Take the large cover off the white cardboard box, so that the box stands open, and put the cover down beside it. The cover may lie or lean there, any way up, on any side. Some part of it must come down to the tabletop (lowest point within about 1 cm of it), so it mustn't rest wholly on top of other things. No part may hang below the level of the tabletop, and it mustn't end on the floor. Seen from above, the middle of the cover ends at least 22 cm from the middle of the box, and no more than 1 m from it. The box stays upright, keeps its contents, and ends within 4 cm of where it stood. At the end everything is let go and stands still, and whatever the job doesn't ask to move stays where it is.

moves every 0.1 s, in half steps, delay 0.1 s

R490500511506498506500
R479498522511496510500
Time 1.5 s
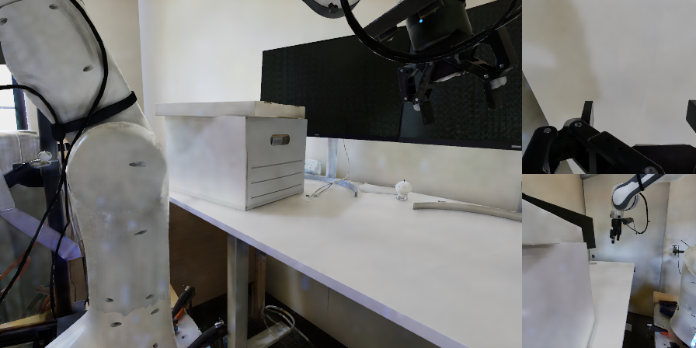C511 R575502359529595488456524587088e439436340

R459496544521494520500
R443492560529490529500
R432484569534488533500
R430478573537486534500
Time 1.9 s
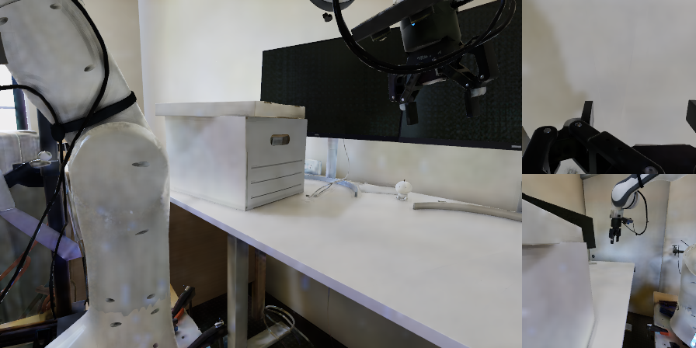C511 R568503367518598500453508588088e440437339

R428478574537484534500
R428478574540484534500
R430478573540484534500
R430478573540486534500
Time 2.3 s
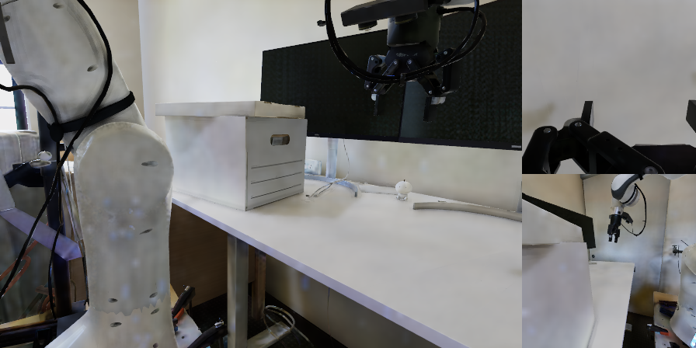C511 R557502378500598520449483584088e441437337

R432480572537486534500
R433480574537484534500
R435480575538484535500
R437480574538484535500
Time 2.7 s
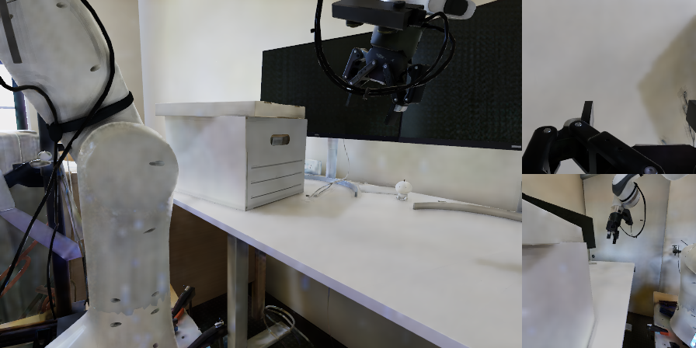C511 R546500389482591538449458576088e443437335

R439480572538486535500
R439482572537486534500
R437482574539486533500
R434484573540486534500
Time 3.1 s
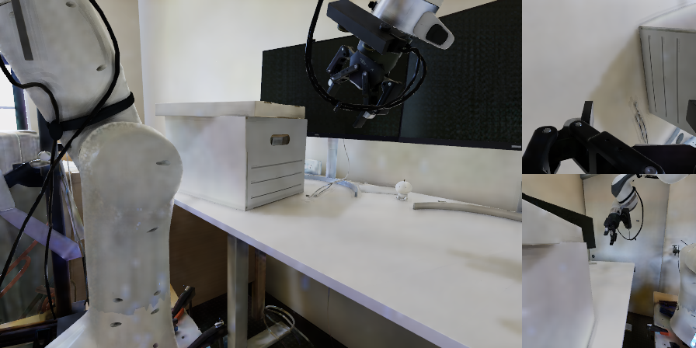C511 R537498400465577553455437563088e446436335

R431486570540486534500
R431486570540486534500
R431486570540486534500
R431486570540486534500
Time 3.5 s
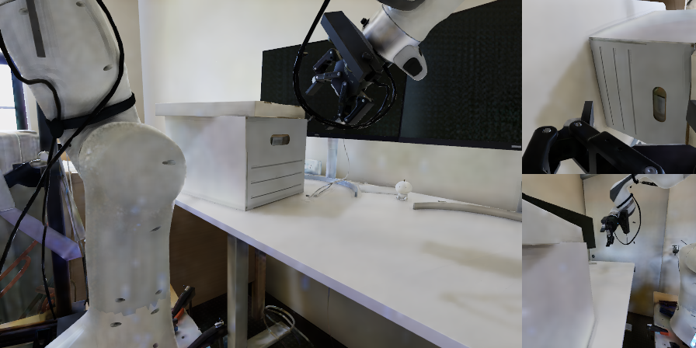C511 R527496412449559563464419547088e449436336

R431486568540486534500
R431484568540486534500
R431484568541488533500
R436484565539488533500
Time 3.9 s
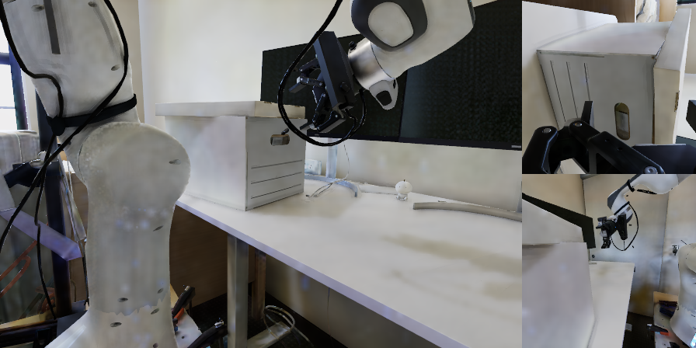C511 R516494422437536569477407528088e453436337

R453488545531492523500
R462488537527492521500
R468486531523494519500
R468484529522494517500
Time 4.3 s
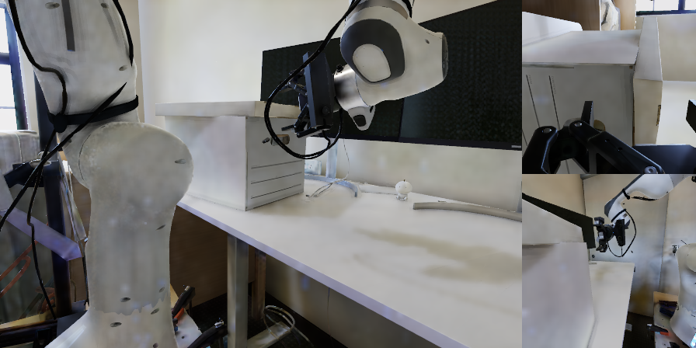C511 R510494430431519570488402515088e457435340

R472486524521496515500
R478486521517496513500
R482488516516496511500
R485488514515496509500
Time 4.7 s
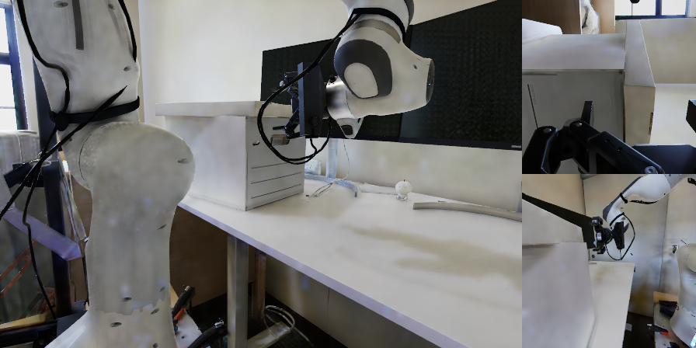C511 R506493433429510570494401508088e458435342

R485488514514496508500
R485488514512496509500
R485488514512498509500
R489490509511498507500
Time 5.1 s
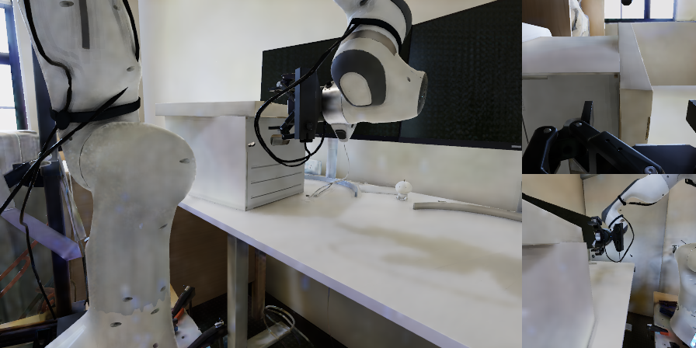C511 R504492435428505569498400504088e460435343

R493492504509498504500
R497490499507498503500
R499490498505498501500
R499488498505500501500
